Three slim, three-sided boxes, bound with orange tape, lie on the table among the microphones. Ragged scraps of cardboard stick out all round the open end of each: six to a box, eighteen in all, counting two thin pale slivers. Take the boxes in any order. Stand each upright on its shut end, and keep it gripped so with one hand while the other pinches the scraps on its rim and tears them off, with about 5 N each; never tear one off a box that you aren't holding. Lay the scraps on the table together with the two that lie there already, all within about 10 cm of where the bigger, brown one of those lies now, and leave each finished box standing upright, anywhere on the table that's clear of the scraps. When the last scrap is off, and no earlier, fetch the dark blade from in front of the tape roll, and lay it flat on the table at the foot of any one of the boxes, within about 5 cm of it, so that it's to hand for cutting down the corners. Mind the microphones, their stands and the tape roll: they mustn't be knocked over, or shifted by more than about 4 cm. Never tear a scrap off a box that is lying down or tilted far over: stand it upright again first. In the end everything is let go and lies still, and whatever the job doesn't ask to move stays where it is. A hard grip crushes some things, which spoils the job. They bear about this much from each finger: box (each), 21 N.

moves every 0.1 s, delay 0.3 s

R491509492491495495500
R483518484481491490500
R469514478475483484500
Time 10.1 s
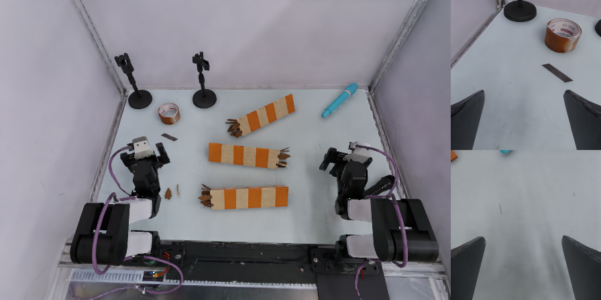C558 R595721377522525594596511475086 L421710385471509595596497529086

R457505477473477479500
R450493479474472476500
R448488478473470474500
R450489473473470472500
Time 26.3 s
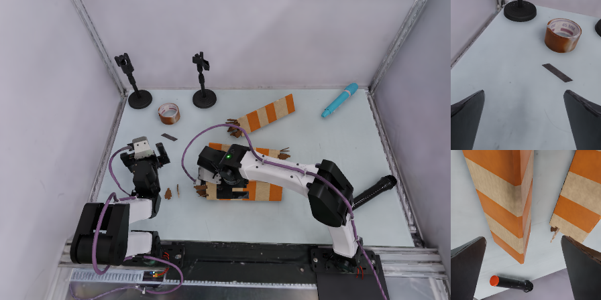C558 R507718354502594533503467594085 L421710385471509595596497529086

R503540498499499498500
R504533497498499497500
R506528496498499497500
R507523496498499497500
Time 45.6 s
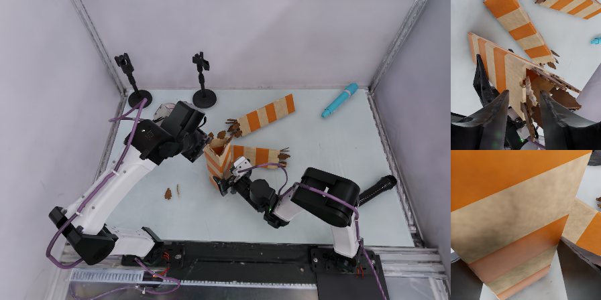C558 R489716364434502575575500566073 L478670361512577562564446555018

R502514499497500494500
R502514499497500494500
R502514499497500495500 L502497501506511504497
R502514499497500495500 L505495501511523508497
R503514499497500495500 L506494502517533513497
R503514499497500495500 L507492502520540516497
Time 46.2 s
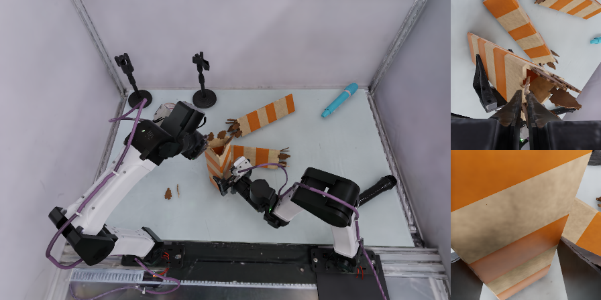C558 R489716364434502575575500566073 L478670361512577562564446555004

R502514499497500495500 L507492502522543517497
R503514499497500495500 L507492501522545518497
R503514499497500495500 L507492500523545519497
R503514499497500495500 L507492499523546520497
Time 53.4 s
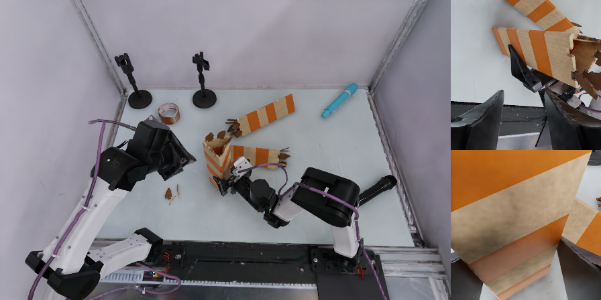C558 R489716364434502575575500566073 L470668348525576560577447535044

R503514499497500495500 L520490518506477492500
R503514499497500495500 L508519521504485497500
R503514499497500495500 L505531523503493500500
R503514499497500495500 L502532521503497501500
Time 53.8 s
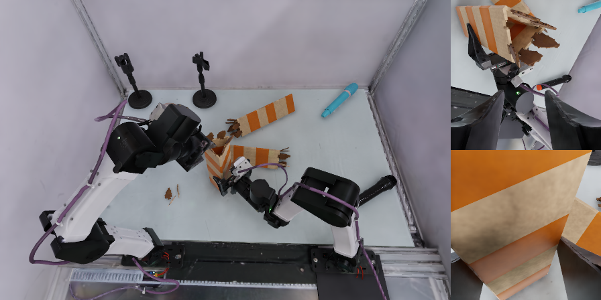C558 R489716364434502575575500566073 L482655347524574563566440546044

R503514499497500495500 L498524520504498500500
R503514499497500495500 L495514517504497500500
R503514499497500495500 L493511513503496501500
R503514499497500495500 L494506510503497501500
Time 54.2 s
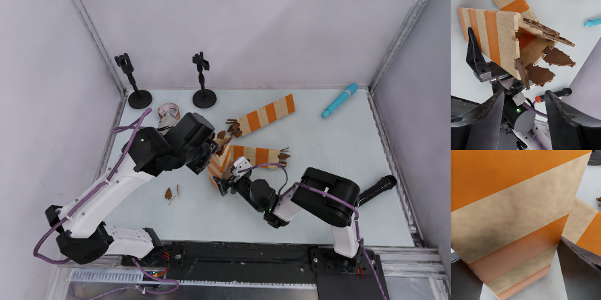C558 R489716364434502575575500566073 L484667351517576563562442553044

R503514499497500495500 L494504507503498502500
R503514499497500495500 L494500506503498501500
R503514499497500495500 L494498505503498501500
R503514499497500495500 L494499504503498502500
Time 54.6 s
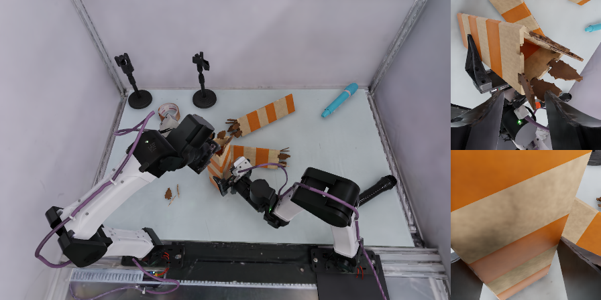C558 R489716364434502575575500566073 L484670353517576563561442553044

R503514499497500495500 L493500504502498502500
R503514499497500495500 L493500504502498502500
R503514499497500495500 L494500504502498502500
R503514499497500495500 L496500503
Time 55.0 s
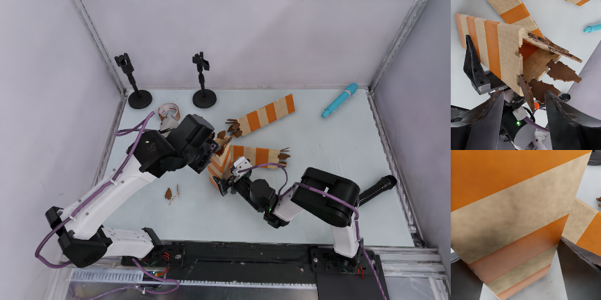C558 R489716364434502575575500566073 L484670354517575564561441553044

R503514499497500495500 L498500501
R503514499497500495500
R503514499497500495500
R503514499497500495500
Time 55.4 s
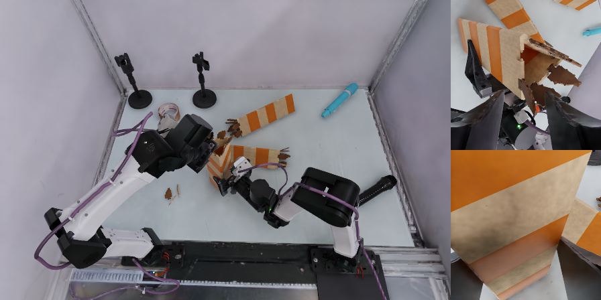C558 R489716364434502575575500566073 L483670355515574565561441553044

R503514499497500495500
R503514499497500495500
R503514499497500495500 L501500499500501500460
R503514499497500495500 L501500499499501500460
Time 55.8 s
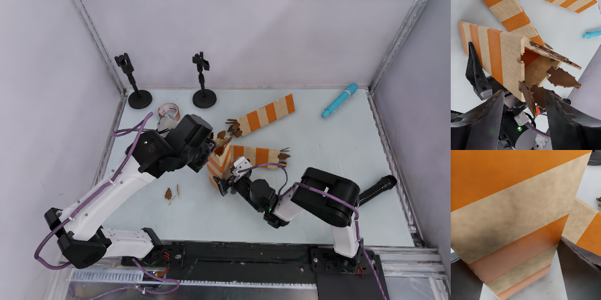C558 R489716364434502575575500566073 L482670355514574566561441553044

R503514499497500495500 L501500500499500500469
R502514499497500495500 L502499500
R502514499497500494500 L502499500
R502514499497500494500
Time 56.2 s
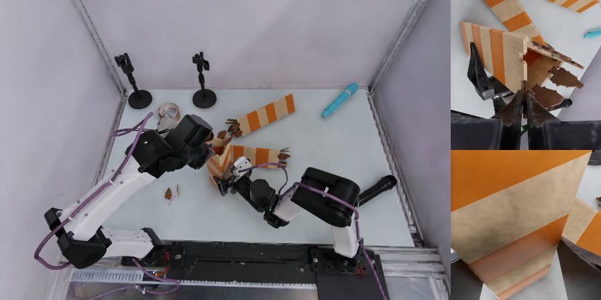C558 R489716364434502575575500566073 L482670355514574566562442553002

R502514499498500494500 L504496502506511504499
R502514499497500494500 L507494503512522510499
R502514499497500494500 L507492502518533516499
R502514499497500495500 L507490501522541519499
R502514499497500495500 L504487499521541519499
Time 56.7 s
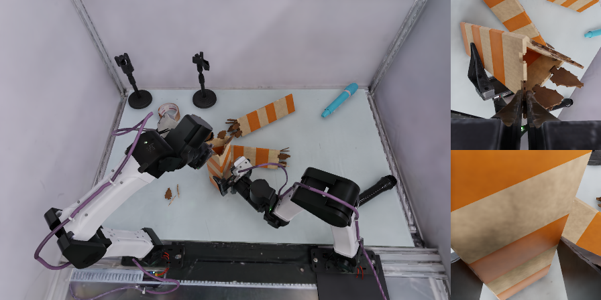C558 R489716364434502575575500566073 L482670355515574566564442550002

R502514499497500495500 L501484495519539518499
R503514499497500495500 L495474491515529512499
R503514499497500495500 L491468490511519507499
R503514499497500495500 L481486484506517505499
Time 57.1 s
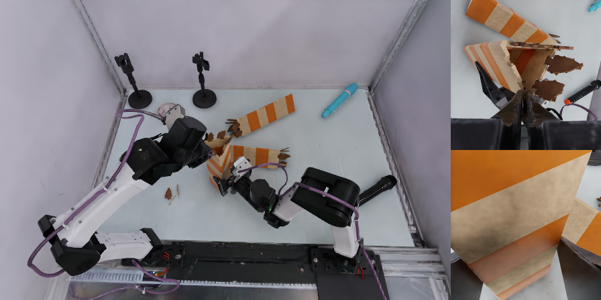C558 R489716364434502575575500566073 L483667355528564572586449511002

R503514499497500495500 L472506478502518504499
R503514499497500495500 L457539477500518505499
R503514499497500495500 L453560479499519506499
R503514499497500495500 L456571488499518506499
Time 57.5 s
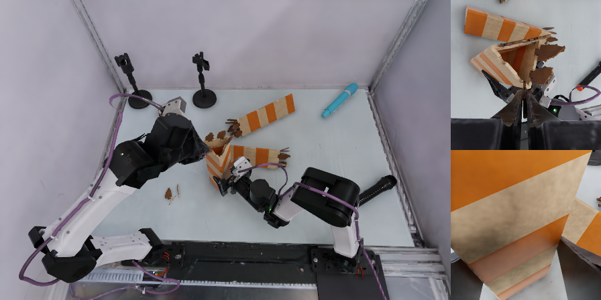C558 R489716364434502575575500566073 L478661352537559572588454493002

R503514499497500495500 L464571497502519504499
R503514499497500495500 L468570503505520503499
R503514499497500495500 L469570505507520503499
R503514499497500495500 L467567507509519503499
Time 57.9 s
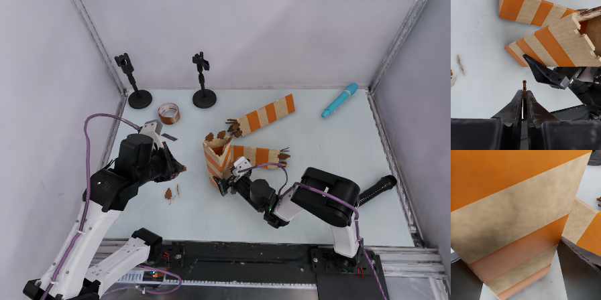C558 R489716364434502575575500566073 L459680347535564569591459492002

R503514499497500495500 L465565510512518503499
R503514499497500495500 L469563509511515502499
R503514499497500495500 L474563508510512501499
R503514499497500495500 L489551503507510499499
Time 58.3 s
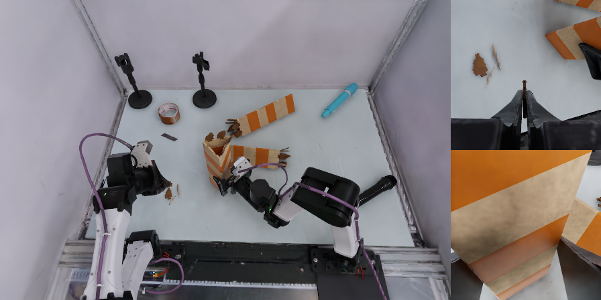C558 R489716364434502575575500566073 L443706348535568565592462490002

R503514499497500495500 L499540500505507497499
R503514499497500495500 L504518502506506498499
R503514499497500495500 L505505504507505498499
R503514499497500495500 L505496506507505498499
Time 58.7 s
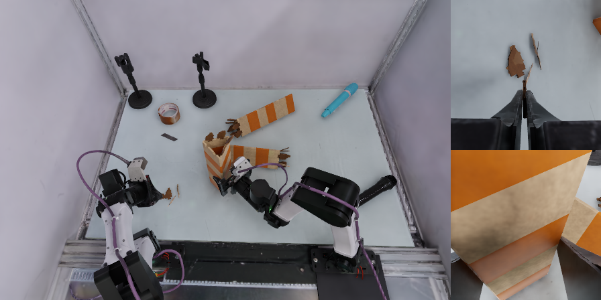C558 R489716364434502575575500566073 L434728347537570562592462489002

R503514499497500495500 L506496504506504497499
R503514499497500495500 L507498501504504496499
R503514499497500495500 L507498500503503496499
R503514499497500495500 L507499500502503496499
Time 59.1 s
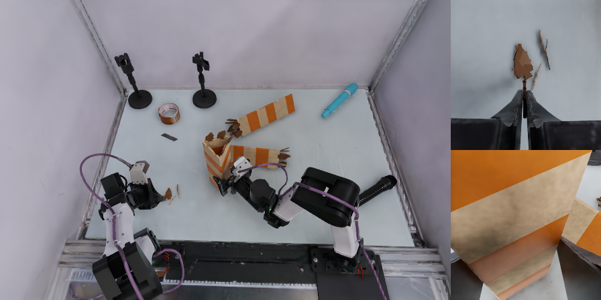C558 R489716364434502575575500566073 L434732347537569563592463486002

R503514499497500495500 L505499500502502497499
R503514499497500495500 L504499500
R503514499497500495500 L502500499
R503514499497500495500
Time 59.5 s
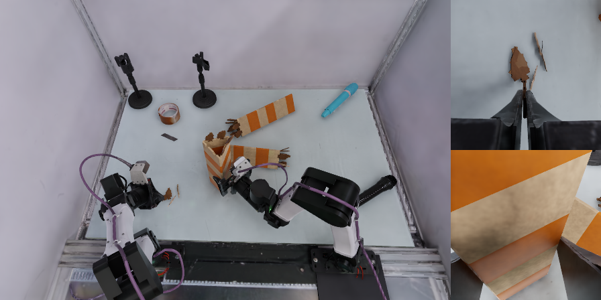C558 R489716364434502575575500566073 L435731348540566564591462483002

R503514499497500495500
R503514499497500495500
R503514499497500495500
R503514499497500495500 L499501500499500500525
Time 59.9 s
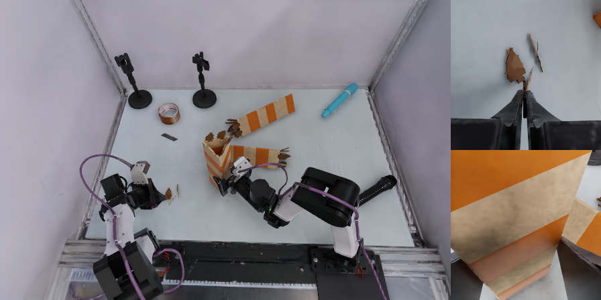C558 R489716364434502575575500566073 L436731348542565564590461481002

R503514499497500495500 L499501499499500500525
R503514499497500495500 L499501499499500500521
R503514499497500495500
R503514499497500495500
R503514499497500495500
R503514499497500495500
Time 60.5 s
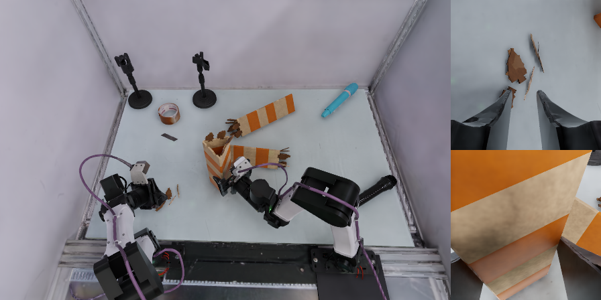C558 R489716364434502575575500566073 L435731348541565564590461481026

R503514499497500495500 L502487496495498500524
R503514499497500495500 L503474492490496501524
R503514499497500495500 L510453493491495507518
R503514499497500495500 L516437496493496515500
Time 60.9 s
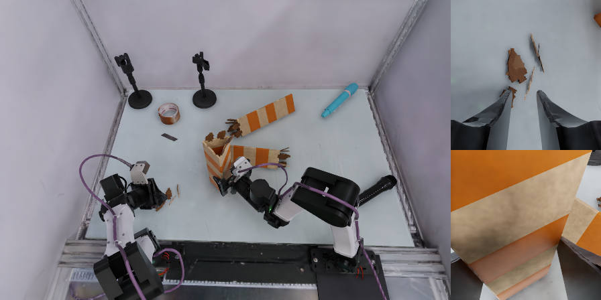C558 R489716364434502575575500566073 L435731347542565564590461481032

R503514499497500495500 L525436495496497518500
R503514499497500495500 L526442493496495518500
R503514499497500495500 L523452492497493517500
R503514499497500495500 L520455493498492518500
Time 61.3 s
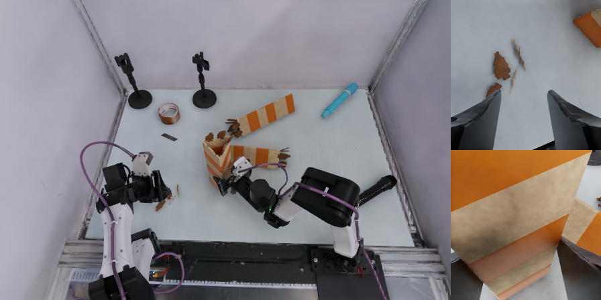C558 R489716364434502575575500566073 L442712348538568562592471475050

R503514499497500495500 L520453495502491519500
R503514499497500495500 L522450498506491519500
R503514499497500495500 L524445499510489521500
R503514499497500495500 L524440500515487523500
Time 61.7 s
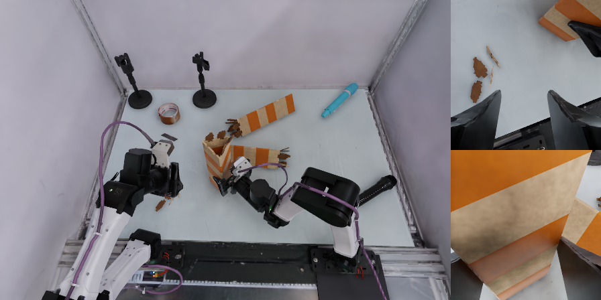C558 R489716364434502575575500566073 L454698344534573559593483466050

R503514499497500495500 L529435500521488524500
R503514499497500495500 L532434500526489525500
R503514499497500495500 L537440502529493524500
R503514499497500495500 L541444505531496522500
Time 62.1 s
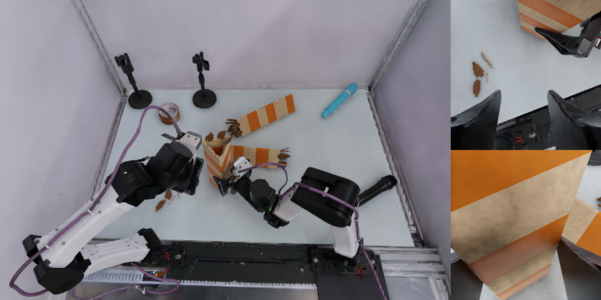C558 R489716364434502575575500566073 L470681340526575561591503459050

R503514499497500495500 L536468522523496515500
R503514499497500495500 L532488537514495509500
R503514499497500495500 L514501547509494504500
R503514499497500495500 L507500550508495500500
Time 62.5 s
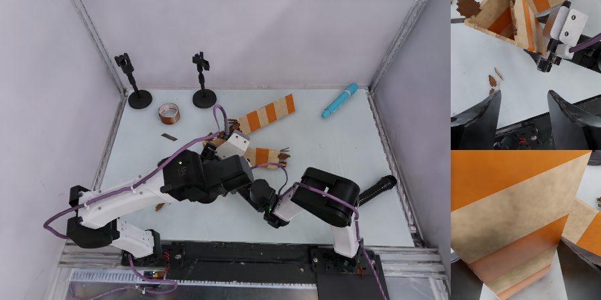C558 R489716364434502575575500566073 L492666337513564575584533457050

R503514499497500495500 L504497542508498497500
R503514499497500495500 L502500534507499498500
R503514499497500495500 L499497525507498498500
R503514499497500495500 L496493519507496497500
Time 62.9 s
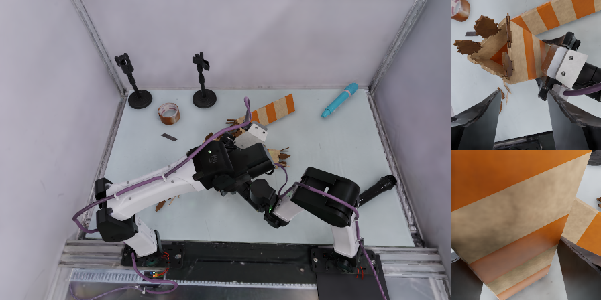C558 R489716364434502575575500566073 L495670351504563578584539464050

R503514499497500495500 L496490512507496497500
R503514499497500495500 L497490508506497497500
R503514499497500495500 L497491506506497498500
R503514499497500495500 L496491505506497498500
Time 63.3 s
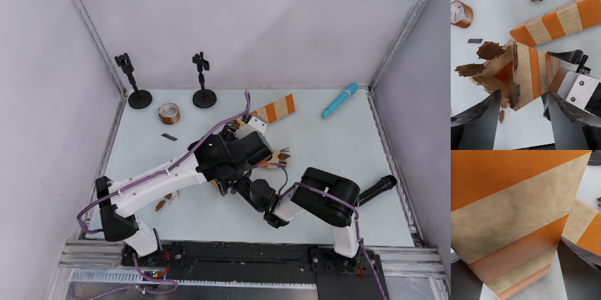C558 R489716364434502575575500566073 L495672356503562578585540465050

R503514499497500495500 L496491505505497498500
R503514499497500495500 L495491505505497498500
R503514499497500495500 L495491504505497498500
R503514499497500495500 L495491504505497499500
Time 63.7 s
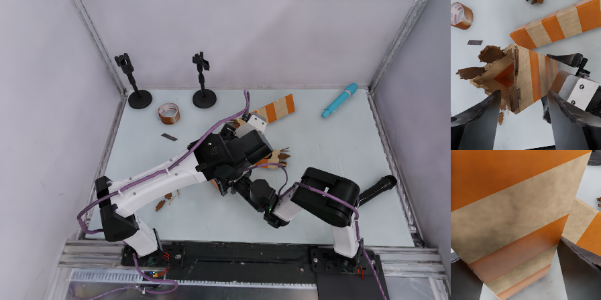C558 R489716364434502575575500566073 L496672356504562579585539465050

R503514499497500495500 L495493503504498499500
R503514499497500495500 L497495502503499500500
R503514499497500495500
R503514499497500495500
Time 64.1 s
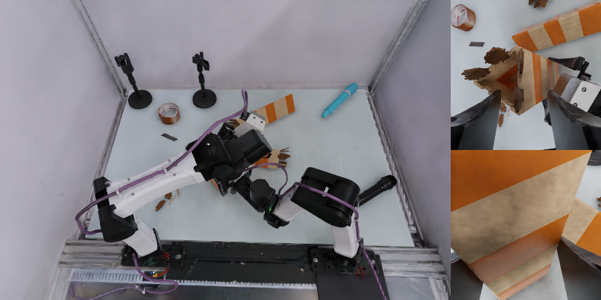C558 R489716364434502575575500566073 L495670357503559581586539468050

R503514499497500495500
R503514499497500495500 L501502499
R503514499497500495500 L501502499
R503514499497500495500 L501502499
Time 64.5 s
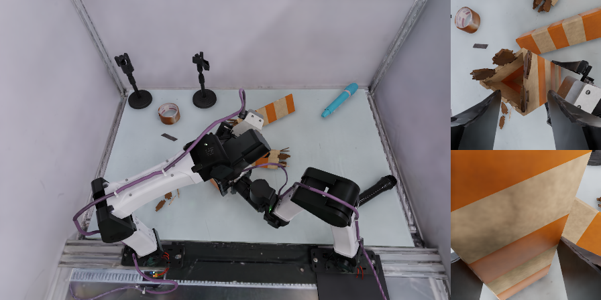C558 R489716364434502575575500566073 L494669358503557582587540469050

R503514499497500495500 L501502499
R503514499497500495500 L501502499
R503514499497500495500 L501501499
R503514499497500495500
R503514499497500495500
R503514499497500495500 L501501499499500500460
R503514499497500495500 L501501499499500500460
R503514499497500495500 L501501499499500500461
R503514499497500495500 L501501500499500500488
R503514499497500495500 L501501500499500500495
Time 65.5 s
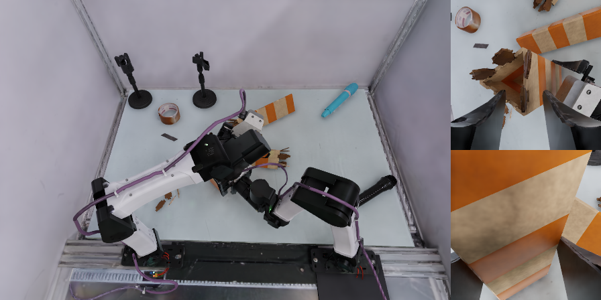C558 R489716364434502575575500566073 L494669358503557582586540469012

R503514499497500495500
R503514499497500495500
R503514499497500495500
R503514499497500495500 L508498499500514501499
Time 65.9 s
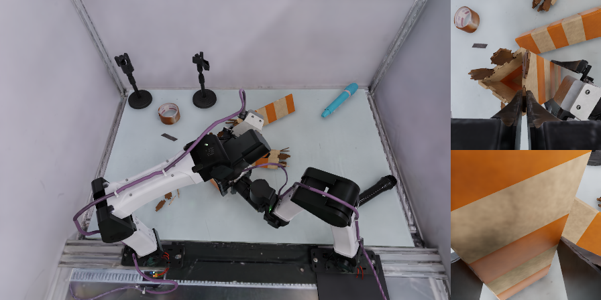C558 R489716364434502575575500566073 L494669358503558582586539469002

R503514499497500495500 L516496498500528501499
R503514499497500495500 L515495494500543500499
R503514499497500494500 L514493491499553498499
R503514499497500494500 L511489489498552497499
R503514499497501495500 L509486488499548499499
R503514499497501495500 L518475491501536497499
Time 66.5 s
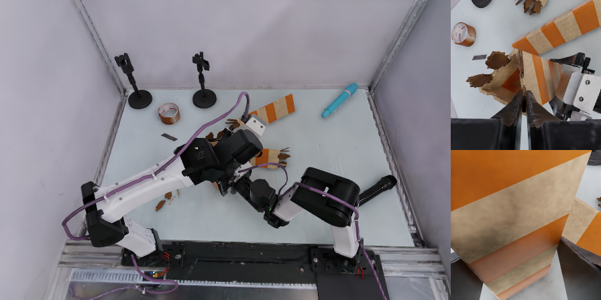C558 R489716364434502575575500566073 L495669357518559579576542451002

R503514499497501495500 L524469493502525496499
R502513499497500495500 L505467485501515497499
R502513498497500495500 L479467477500508499499
R502513498497500495500 L450480469501504499499
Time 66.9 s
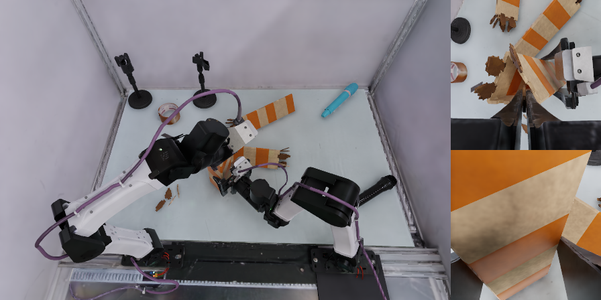C558 R489716364434502575575500566073 L494664355547561563551540424002

R502513498497500495500 L432486465502501497499
R502513498497500495500 L429508474504499495499
R502514498497500495500 L435533484503498497499
R502514498497500495500 L453561500500498501499
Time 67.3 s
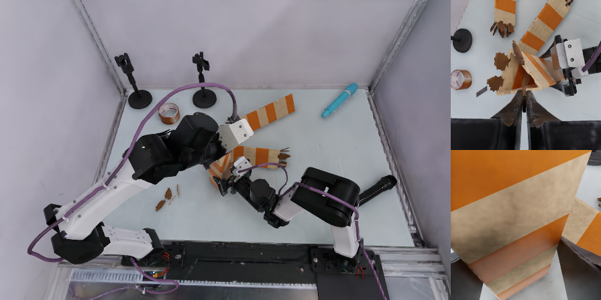C558 R489716364434502575575500566073 L488657350551560562548540422002

R502513498497500495500 L470568514499499501499
R502513498497500495500 L483570527500499500499
R502513498497500495500 L486567532502500498499
R502513498497500495500 L487561536506501496499
